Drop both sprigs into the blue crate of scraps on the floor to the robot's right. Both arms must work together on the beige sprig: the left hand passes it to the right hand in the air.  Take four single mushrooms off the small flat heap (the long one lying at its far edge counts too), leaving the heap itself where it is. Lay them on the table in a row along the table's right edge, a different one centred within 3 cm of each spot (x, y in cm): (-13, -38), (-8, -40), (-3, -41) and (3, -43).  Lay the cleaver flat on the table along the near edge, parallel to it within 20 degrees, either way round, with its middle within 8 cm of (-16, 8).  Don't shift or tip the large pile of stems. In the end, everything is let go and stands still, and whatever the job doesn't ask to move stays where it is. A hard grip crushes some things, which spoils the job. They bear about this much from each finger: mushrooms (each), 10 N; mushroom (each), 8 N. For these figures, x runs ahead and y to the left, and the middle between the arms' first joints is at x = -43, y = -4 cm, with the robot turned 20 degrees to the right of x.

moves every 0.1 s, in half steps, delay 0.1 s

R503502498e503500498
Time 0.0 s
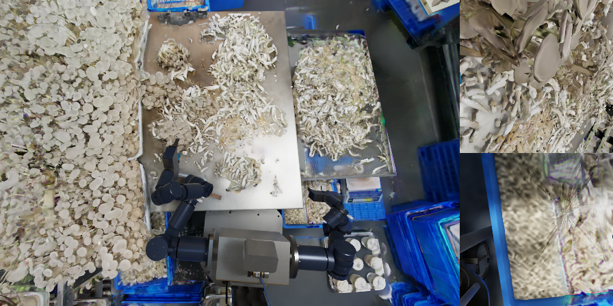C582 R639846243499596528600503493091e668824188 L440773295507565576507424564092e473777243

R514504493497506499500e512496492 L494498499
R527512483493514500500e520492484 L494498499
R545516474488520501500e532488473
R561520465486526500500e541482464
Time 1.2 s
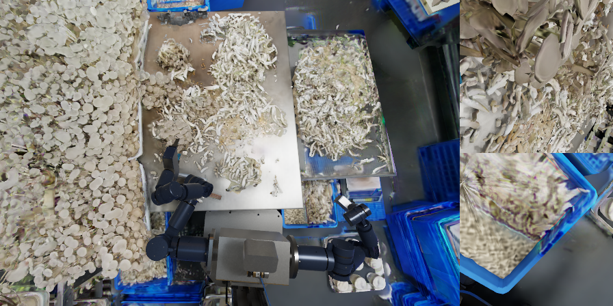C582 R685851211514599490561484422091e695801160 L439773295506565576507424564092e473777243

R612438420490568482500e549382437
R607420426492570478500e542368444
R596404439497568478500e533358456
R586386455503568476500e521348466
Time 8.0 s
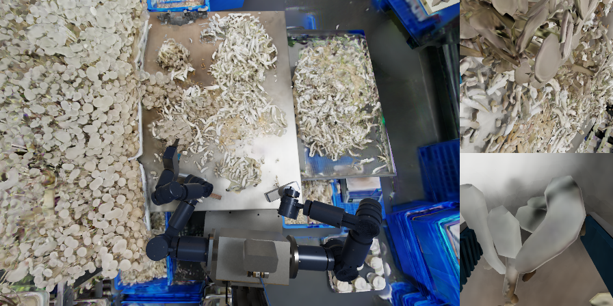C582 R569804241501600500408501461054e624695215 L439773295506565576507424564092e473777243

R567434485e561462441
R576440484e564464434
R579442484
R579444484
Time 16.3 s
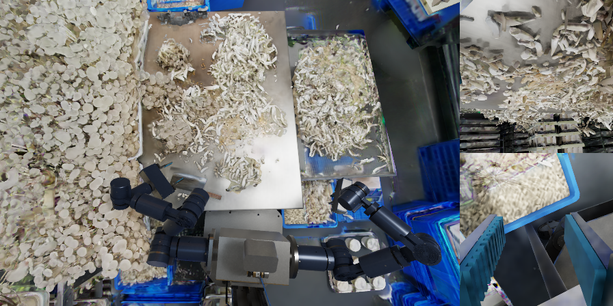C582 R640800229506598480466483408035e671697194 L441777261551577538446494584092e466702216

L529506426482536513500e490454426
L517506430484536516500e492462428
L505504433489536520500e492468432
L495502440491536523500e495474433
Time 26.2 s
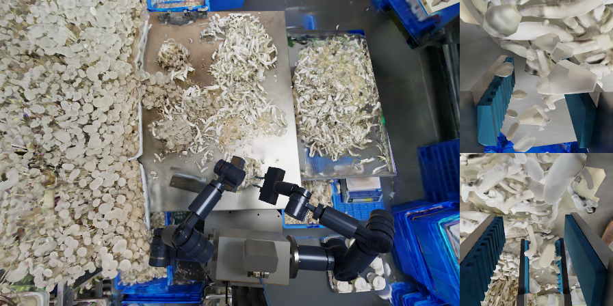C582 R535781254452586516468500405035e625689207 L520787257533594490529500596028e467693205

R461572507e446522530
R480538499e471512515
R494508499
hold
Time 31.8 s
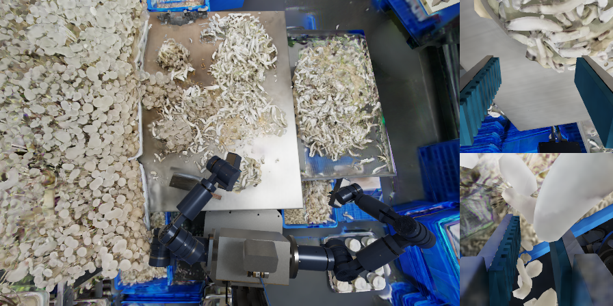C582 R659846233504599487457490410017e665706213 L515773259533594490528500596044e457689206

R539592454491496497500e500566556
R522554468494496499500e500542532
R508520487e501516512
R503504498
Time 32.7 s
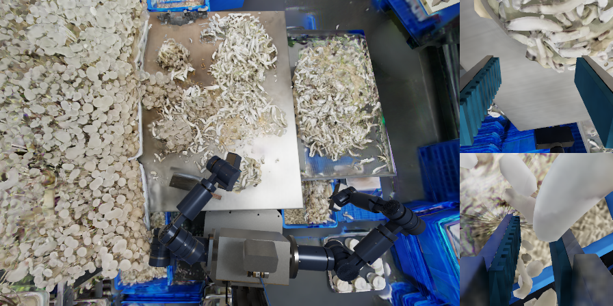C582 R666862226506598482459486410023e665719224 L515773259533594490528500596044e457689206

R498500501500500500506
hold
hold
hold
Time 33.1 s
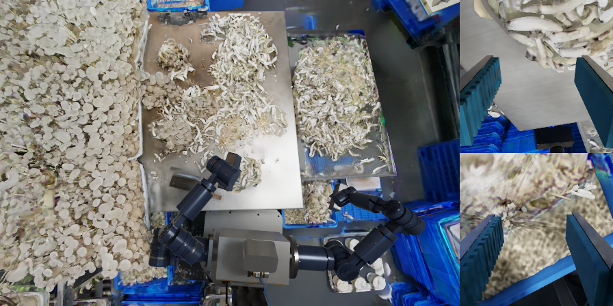C582 R666862226506598482459486410037e664718224 L515773259533594490528500596044e457689206

R491476501499508498500
R480452502498514497500
R469428504499518496500
R465412505501522494500
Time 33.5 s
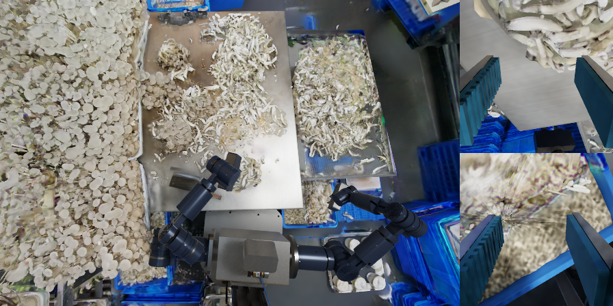C582 R662853226506598480451486414037e663712220 L515773259533594490528500596044e457689206

R461406507500524493488
R461406507498526494488
R460404506498526494500
R460404506500524493500
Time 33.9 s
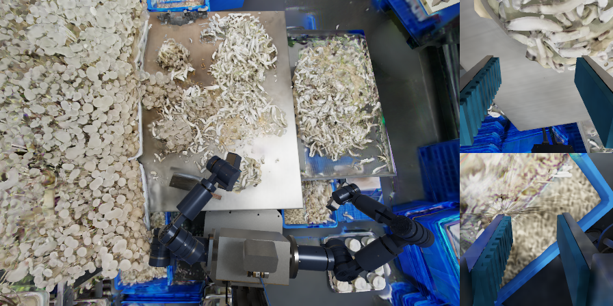C582 R654834227507597477434487426026e658700209 L515773259533594490528500596044e457689206

R460406506500524493500
R462406505498524494500
R462406505498524494500
R460406506500526493500
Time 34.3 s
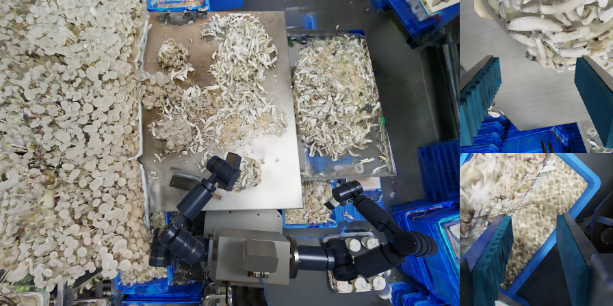C582 R646814228507597475421490439025e652691200 L515773259533594490528500596044e457689206

R466418504501522494500
R471430503499518496500
R485462503499508498500
R496490501e511502498
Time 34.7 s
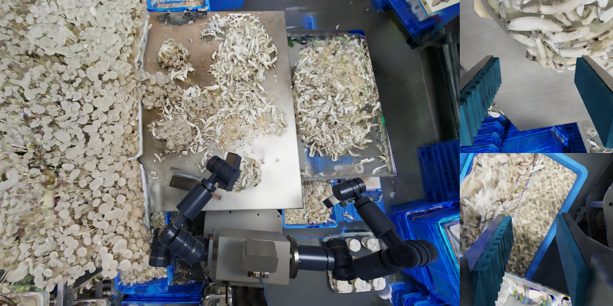C582 R640800229507596474414493450025e648687194 L515773259533594490528500596044e457689206

Re512502499
hold
hold
hold
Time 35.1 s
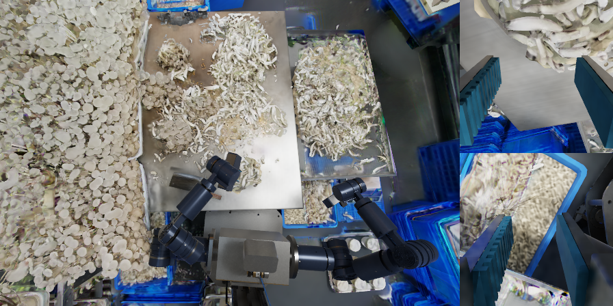C582 R640799229507596475414493450025e649687193 L515773259533594490528500596044e457688206

L495504496501500502500e501498497
L479514488502500506500e499494484
L457526476502498511500e497488471
L437536466504498517500e492484457
L418542459506498523500e491482448
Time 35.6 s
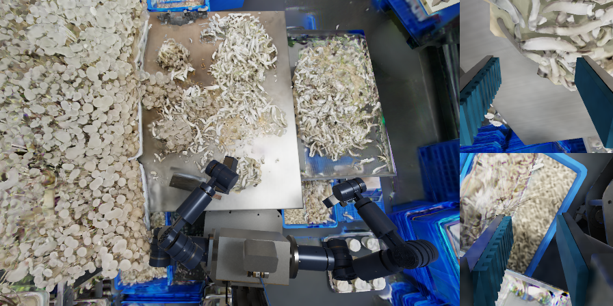C582 R640799229507596475414493450025e649687193 L507779254525596491528502596044e456687200

L402546453507500524500e490482439
L391546451508500526500e489484435
L383542454509500528500e489486435
L385534460510500525500e490490439
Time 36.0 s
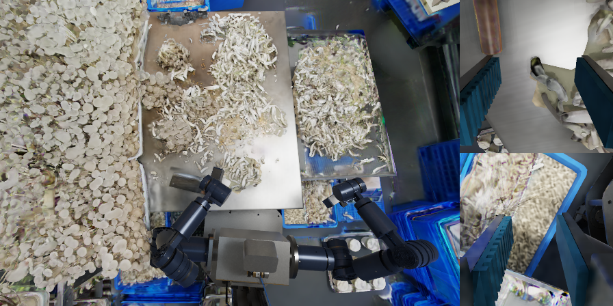C582 R640799229507596475414493450025e649687193 L484789243506600496527502596044e454683188

L397526467508500522500e490494446
L420518475507502517500e494496460
L452510487505502511500e496498473
L482502495e499500491
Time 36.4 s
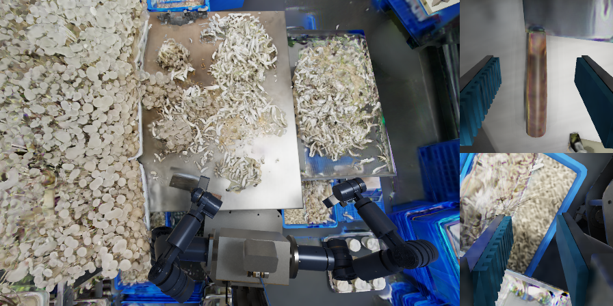C582 R640799229507596475414493450025e649687193 L468793238494600501527501596044e453682180

hold
hold
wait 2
L507524500498500497500e511504512
L518572497496502491500e539514536
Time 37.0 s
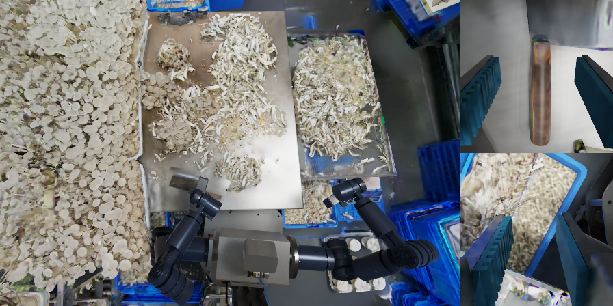C582 R640799229507596475414493450025e649687193 L467795238494600502528500596044e455683181

L516604499496502488500e557522551
L504584502497498492500e548522545
L498538501e523512523
L500508500
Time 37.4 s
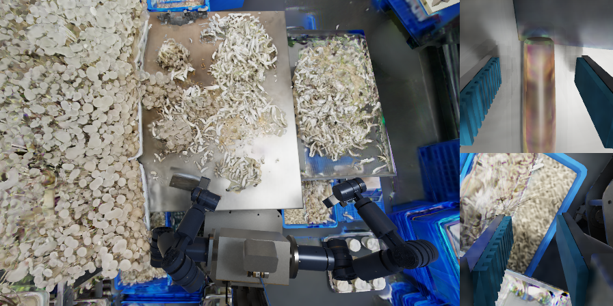C582 R640799229507596475414493450025e649687193 L469811238500600499529501596044e462686187

hold
hold
hold
L500500500500500500460
L500500500500500500460
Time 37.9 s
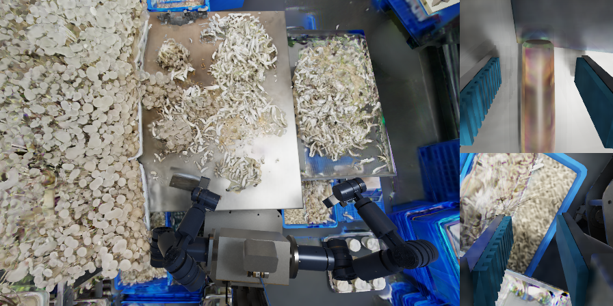C582 R640799229507596475414493450025e649687193 L469811238500600499529501596026e462686187

L500500500500500500474
L500500500500500500484
L500500500500500500484
L500500500500500500484
L500486500
L500470500
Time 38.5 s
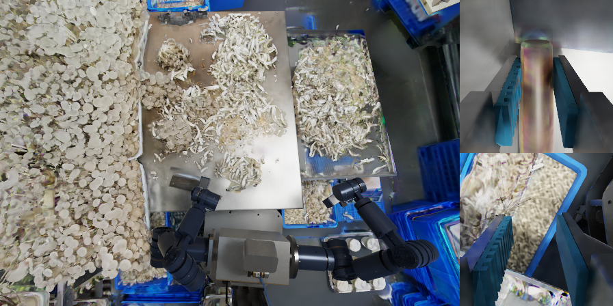C582 R640799229507596475414493450025e649687193 L469810238500600499528501596018e462686186

L499452503504500509490
L498440501508500519490e492494457
L497464502505502514490e485492479
L499490503
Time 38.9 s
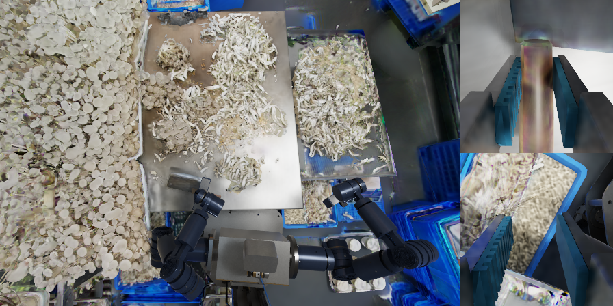C582 R640799229507596475414493450025e649687193 L470800238492600502529500596018e461685180

hold
hold
hold
L511498495500496500490e503502493
L536498482502486499490e514506481
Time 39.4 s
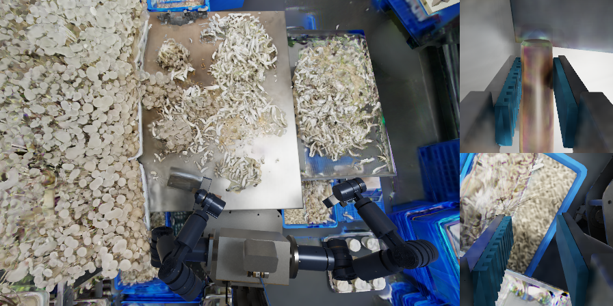C582 R640799229507596475414493450025e649687193 L470800238492600502528500596018e461685179

L563500464502478499490e524510469
L574504449502472499490e532516461
L573510440500470500490e533518460
L559514445498476501490e529518468
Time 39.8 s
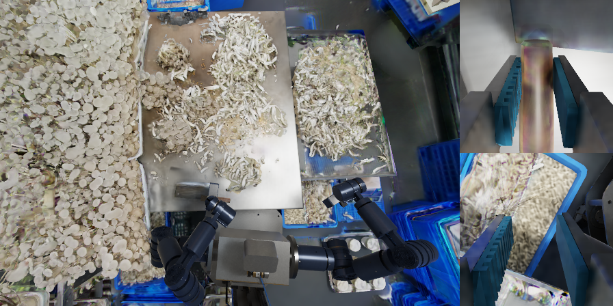C582 R640799229507596475414493450025e649687193 L483801230492600501510499599018e465687174

L535510463498486501490e520512479
L513504486e508506490
L502500496
hold
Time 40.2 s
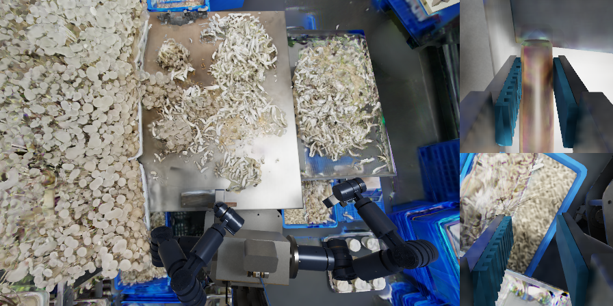C582 R640799229507596475414493450025e649687193 L489802223492600500501500600018e469689170

hold
hold
L500512500501500497490
L501524502499500496490
L501522502499498496490e485488527
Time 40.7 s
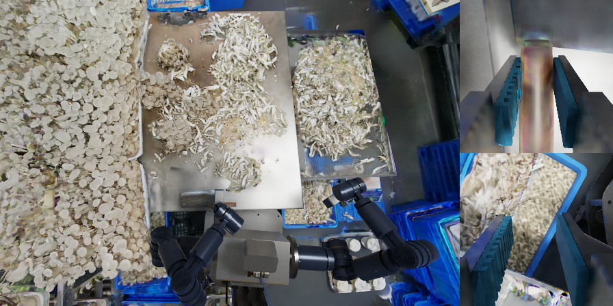C582 R640799229507596475414493450025e649687193 L489804223493600500501500600018e468689171

L502522499501500494490e480486531
L503524498500502493490
L502522499498500494490
L500518500
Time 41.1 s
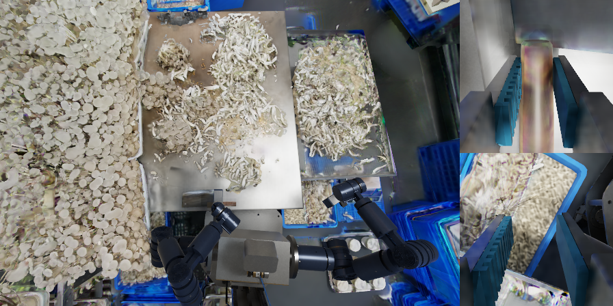C582 R640799229507596475414493450025e649687193 L489809223497600500500500600018e466687175

L500508500501500497524
L500502500501500497524e490494510
L500500500500500500515e491496508
hold
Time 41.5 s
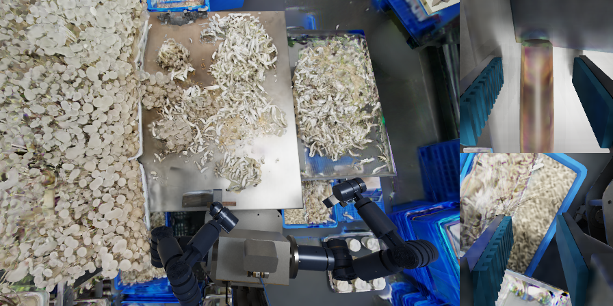C582 R640799229507596475414493450025e649687193 L489811223498600500500500600041e465687177

hold
hold
L500484500
L500468500
L489446502
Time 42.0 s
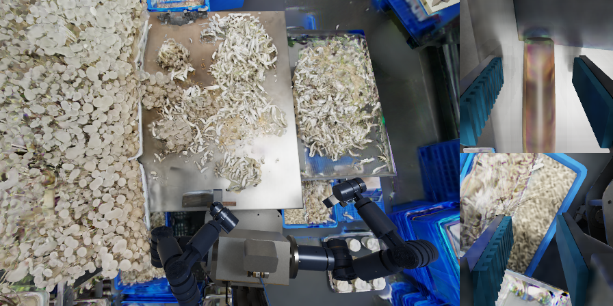C582 R640799229507596475414493450025e649687193 L489809223498600499501501600041e464686176

L478430503
L453432506500500500529
L431438506500500500529e424478482
L423440505500500500513e420482480
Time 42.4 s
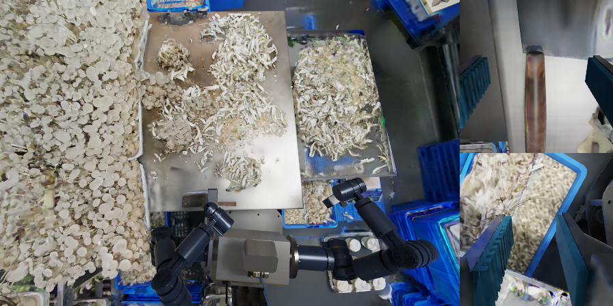C582 R640799229507596475414493450025e649687193 L482795224498600499500501600064e454683172

L423440505
L424442506
L424442506
L423440505
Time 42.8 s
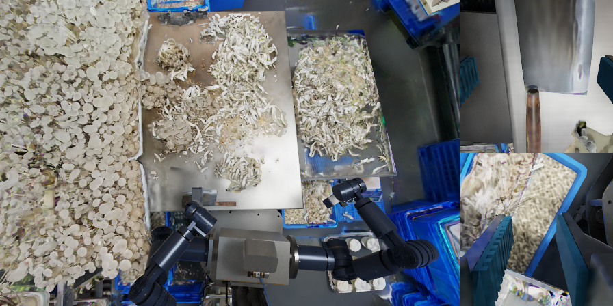C582 R640799229507596475414493450025e649687193 L463781225498600499500501600071e437680167

L423440505
L456466503
L488492501
hold
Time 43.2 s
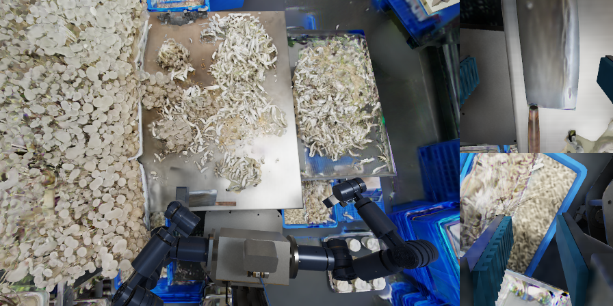C582 R640799229507596475414493450025e649687194 L453773225498600499500501600071e428680164

hold
R499500506502502499500e496500501
R494496516504504495500e489498505
R486490532507508493500e479498512
R475486549510510490500e468498517
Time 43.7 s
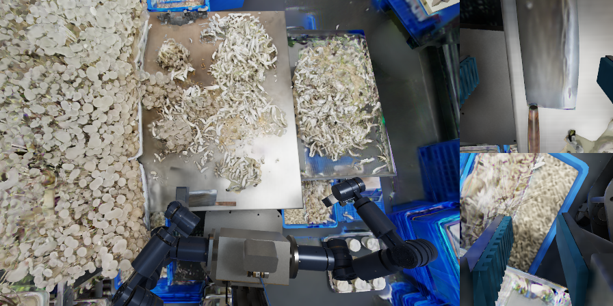C582 R638798232509597477412497453025e646687195 L453773225498600499500501600071e428680164

R464482561513512486500e458500524
R451478570515514487500e449502528
R435478574518516487500e442504528
R419478576519518489500e434506531
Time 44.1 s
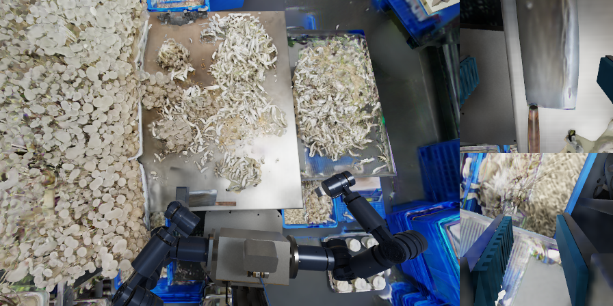C582 R628794247516598487407510464025e636687200 L453773225498600499500501600071e428680164

R400478574520518491500e430510532
R383482566521520495500e427514531
R367486558519520499500e423518529
R355490547518522502500e422524527
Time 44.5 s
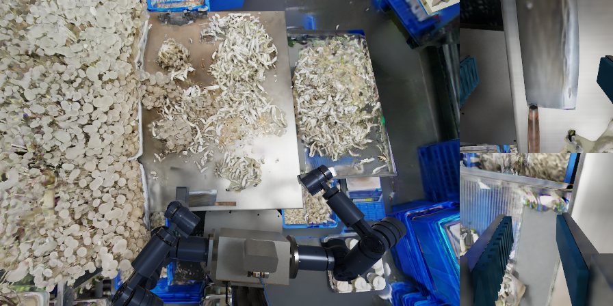C582 R604789262518598499403518482025e621690206 L453773225498600499500501600071e428680164

R346494531517522507500e423526522
R340498515515522511500e425528518
R339502499509522513500e425532515
R344504486505522514500e429534513
